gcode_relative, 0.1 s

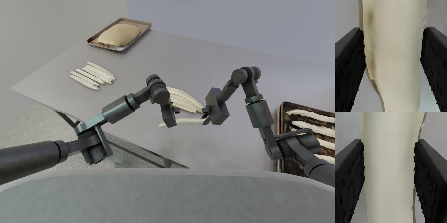R 497 -189 131, -2 24 -97, 100 7 0, 28. L 492 -20 130, 5 -26 -96, -98 -17 -1, 32. Base. Camera 63 -2 808, 59 2 -81, 2 -100 -1

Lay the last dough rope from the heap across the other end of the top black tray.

T1 G91 G1 X-1.9 Y-1.5 Z4.5 A0.0 B0.0 C0.4 S25.3
T2 G91 G1 X-3.1 Y-1.6 Z4.3 A-0.1 B0.0 C0.4 S30.3
